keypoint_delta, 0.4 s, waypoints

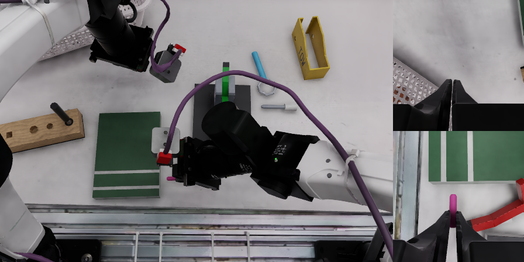R -38 631 150, -81 59 -2, -1 2 100, 7. L -157 579 371, 12 99 10, -34 14 -93, 5. Camera 690, -1 93 36, 100 1 0

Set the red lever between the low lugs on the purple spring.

R597463501499498509499496496 L500500500502499504498501496
